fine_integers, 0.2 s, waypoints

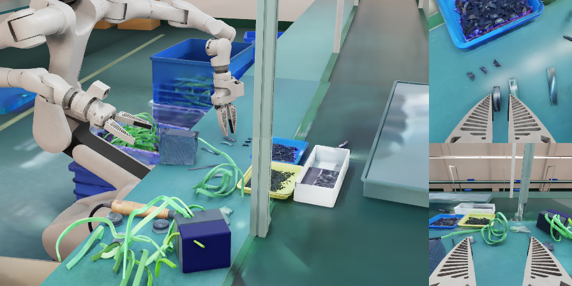R 356 -263 196, 93 0 -37, 0 -100 0, 119. L 518 217 43, 15 -8 -99, -49 -87 0, 32. Camera 1036 -1714 820, -27 88 -38, 96 29 0
35572,-26270,19557,25958,-55,17632,11892,51832,21750,4292,29897,-7755,2595,3246

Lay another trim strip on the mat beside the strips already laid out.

35572,-26271,19557,25958,-55,17632,11892,50700,15975,6643,29992,-9927,-738,3344
